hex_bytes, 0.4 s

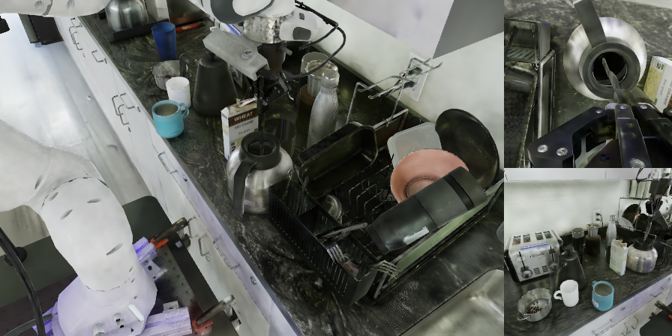R 24 496 674, -2 100 4, -66 -4 75, 3. Camera 775, 0 71 70, 100 0 0

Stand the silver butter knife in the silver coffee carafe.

8008038AA800800800FFF
